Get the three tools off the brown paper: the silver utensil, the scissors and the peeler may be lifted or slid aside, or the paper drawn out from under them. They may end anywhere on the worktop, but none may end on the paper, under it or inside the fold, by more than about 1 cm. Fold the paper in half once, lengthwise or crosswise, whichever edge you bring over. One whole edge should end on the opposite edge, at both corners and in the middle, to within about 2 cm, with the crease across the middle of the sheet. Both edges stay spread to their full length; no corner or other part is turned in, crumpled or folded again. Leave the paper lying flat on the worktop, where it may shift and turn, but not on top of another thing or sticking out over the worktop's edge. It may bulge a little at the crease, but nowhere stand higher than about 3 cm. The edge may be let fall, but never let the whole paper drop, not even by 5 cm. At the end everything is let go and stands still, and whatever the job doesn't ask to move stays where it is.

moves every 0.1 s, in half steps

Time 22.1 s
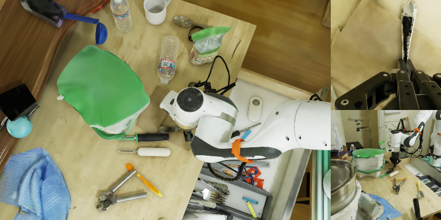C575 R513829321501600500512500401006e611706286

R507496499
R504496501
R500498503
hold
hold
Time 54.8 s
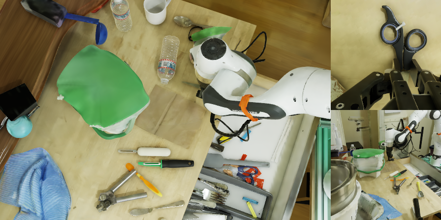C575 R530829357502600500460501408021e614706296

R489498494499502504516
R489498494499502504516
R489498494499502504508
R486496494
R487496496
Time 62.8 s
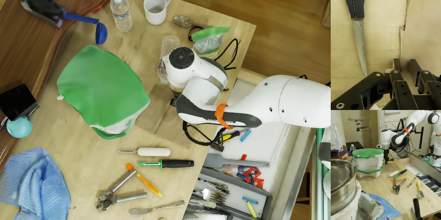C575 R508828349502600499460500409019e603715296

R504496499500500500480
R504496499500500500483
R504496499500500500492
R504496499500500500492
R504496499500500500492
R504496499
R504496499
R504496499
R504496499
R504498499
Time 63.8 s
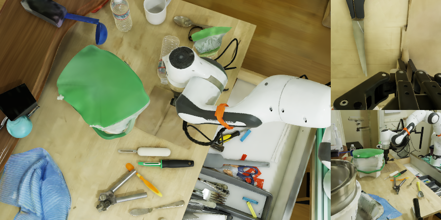C575 R508828349502600499460500409009e603715296

R504498499
R504500499
R504500499
R503502500
hold
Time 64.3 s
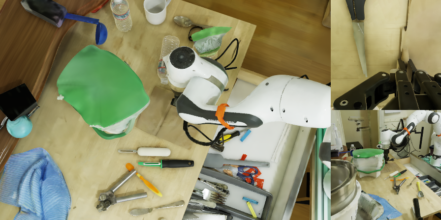C575 R509828349502600499460500409009e604714296

hold
R503478500506500500492
R506454500511500500492
R504432493517500497492
R504418482518500496492
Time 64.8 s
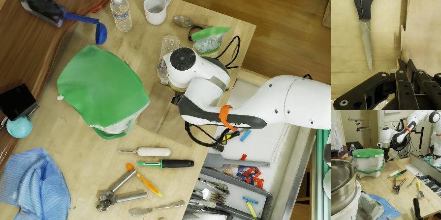C575 R510822350503600505460505409009e606712294

R500416466518500493492
R496422456518500493492
R489434443517500492492
R483446435517500492492
R476462428517500492492
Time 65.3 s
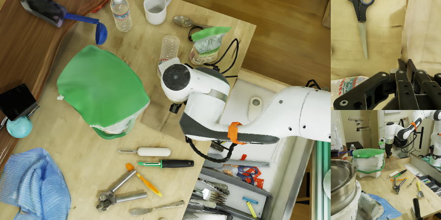C575 R508808341507598516461517410009e610707287

R470470425518500493492
R463484424520502492492
R459492425520502492492
R455508426520502492492
R451522428520500492492
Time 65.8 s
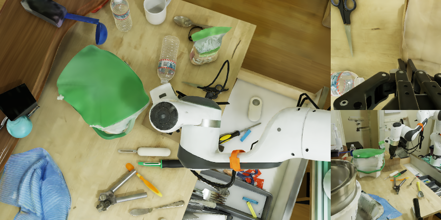C575 R505805326512596527462529413009e608707281

R449542435518500490492
R449554441518500490492
R451564450517500492492
R453564459514500494492
R459556470511500494492
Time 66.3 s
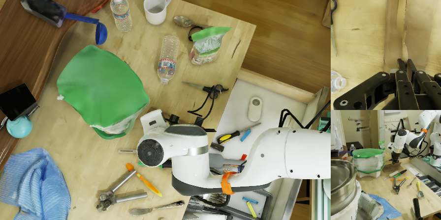C575 R500814315516592536463540416009e602711276

R466548480507502496492
R469542486
R472536489
R473532490
R475530489
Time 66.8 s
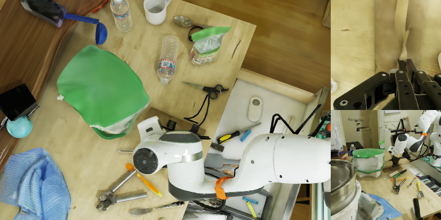C575 R499819313518591538463542417009e598715275

R473528487
R473530487
R472532489
R472530489
R472524491
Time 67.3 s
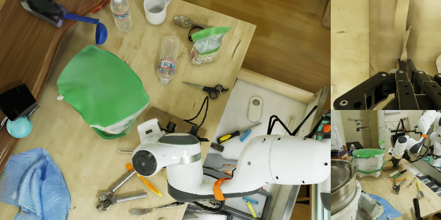C575 R499823313519590538463543417009e597716274

R472520491
R472516491
R472514491
R472514491
R476514493
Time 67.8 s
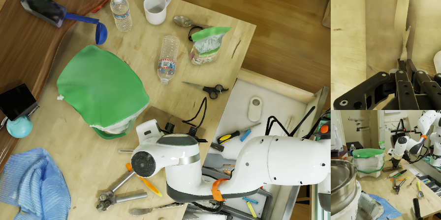C575 R498824312518591538463542417009e596717274

R483510494
R490506499
R496500499
hold
R503496500
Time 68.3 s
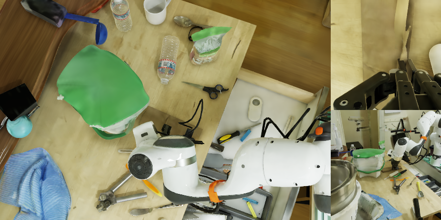C575 R495825312518590539464543417009e594719274

R506496500
R506498500
R506498500
R506498500
R506498500
R506498500
R506498500
R506498500
R506498500
R506498500
R506498500
R507498499
R504498499
R504500499
R504500499500498500514
R503502500500498500514
R501502499500498500513
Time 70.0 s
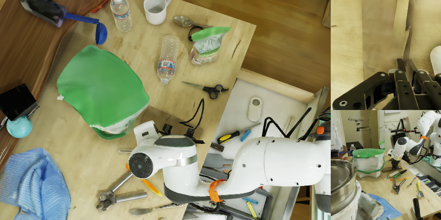C575 R496825312518591538463542417016e594719274

R499500499500498500512
hold
hold
hold
hold
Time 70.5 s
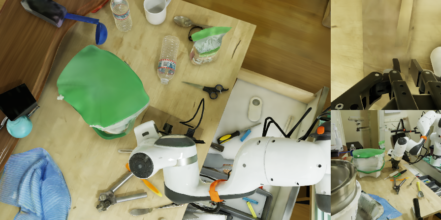C575 R496825312518591538463542417023e595718274

hold
hold
hold
hold
R497474497
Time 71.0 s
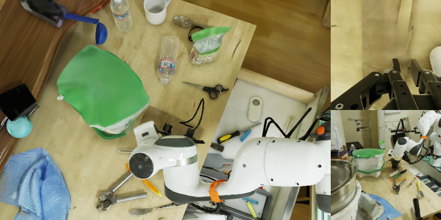C575 R496825312518591538464542417023e595718274

R497448494
R500418486
R509398477
R518386465501502499540
R526382455501502499540
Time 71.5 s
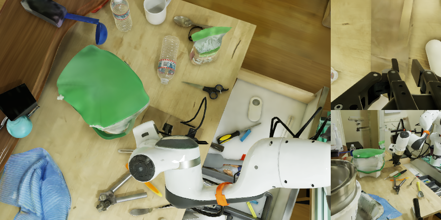C575 R496810308516591538464542417030e600713273

R530382448500502497540
R534384446500502497540
R526420463500502497540
R517454480500504497535
R510486496501504496525
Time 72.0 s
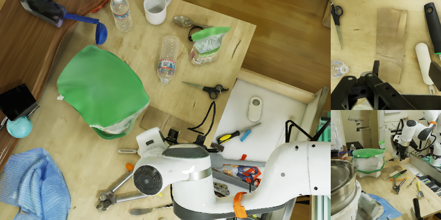C575 R500793300515591538464541416077e607707271

R507504504501504496517
R504508504501504496507
R503506506
R501506504
R497504503
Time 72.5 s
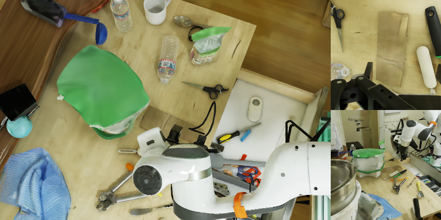C575 R501793300517591538465542416088e607707271

R494502503
R494498503
R494496503
R494496503
R496498501
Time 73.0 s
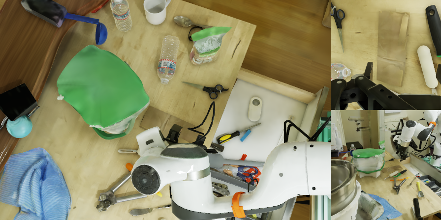C575 R501793300518591538464542417088e606708271

hold
hold
hold
hold
hold
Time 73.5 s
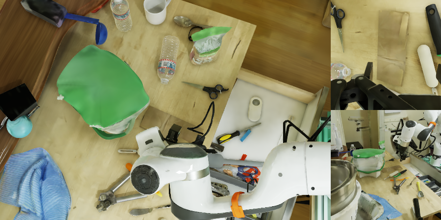C575 R500793301518591538464542417088e606708271

hold
hold
hold
hold
hold
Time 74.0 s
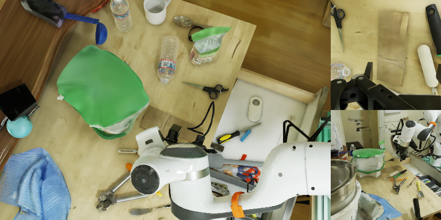C575 R500793301518591538464542417088e606708271

hold
hold
hold
hold
hold
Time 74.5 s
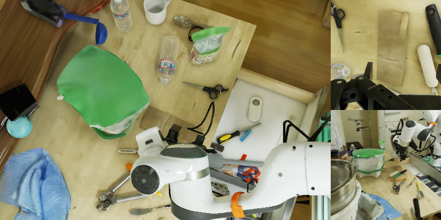C575 R500793301518591538464542417088e606708271

done
